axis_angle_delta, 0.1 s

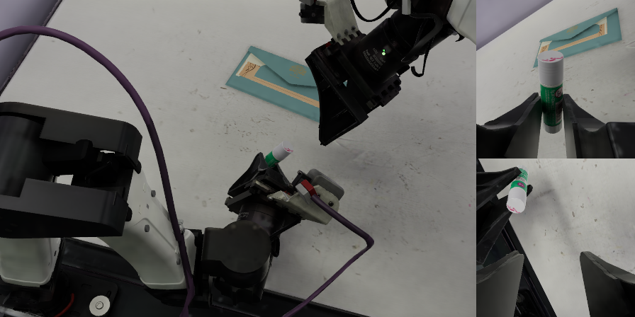R 274 -43 180, -14 52 -84, 84 -38 -38, 56. L 226 35 115, 100 -6 1, -5 -86 -51, 19. Camera -120 -10 702, 50 13 -86, 26 -97 0

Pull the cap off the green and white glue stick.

right position: -1.9 2.6 0.3; rotation: 0.23 0.80 0.55 4.7; gripper: 5.7
left position: 0.0 -0.1 -0.4; rotation: 0.67 0.16 -0.72 0.7; gripper: 0.0
